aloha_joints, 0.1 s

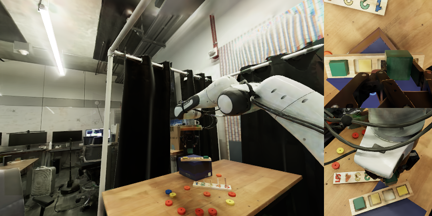R joints 9 36 -21 -68 11 107 23, 744 -75 209, 7 -4 -100, 57 82 1, 36. Camera -62 505 381, 90 -42 14, -41 -91 -5
[0.157, 0.624, -0.368, -1.190, 0.192, 1.865, 0.405, 0.44]

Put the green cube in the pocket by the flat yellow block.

[0.089, 0.752, -0.356, -0.998, 0.220, 1.791, 0.357, 0.00]
